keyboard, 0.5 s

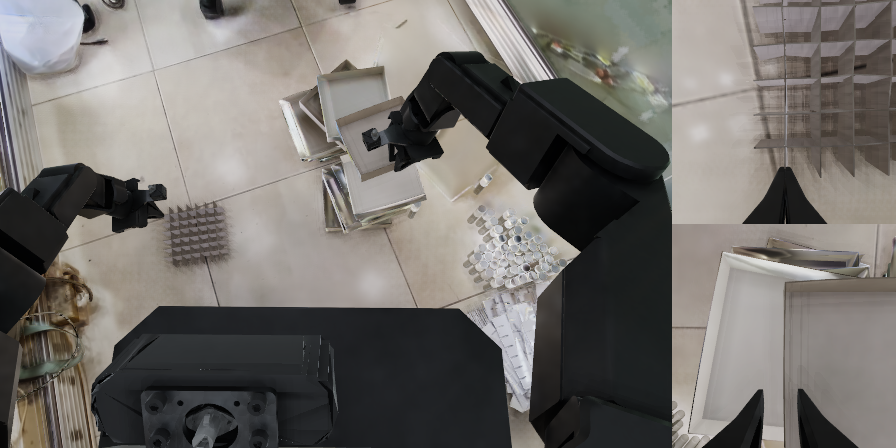R 113 745 357, -27 95 -18, -35 8 93, 21. L -393 891 301, 40 92 6, 15 0 -99, 0. Camera 934, 0 95 30, 100 0 0

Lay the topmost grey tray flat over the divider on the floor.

R> d2 f11 s1
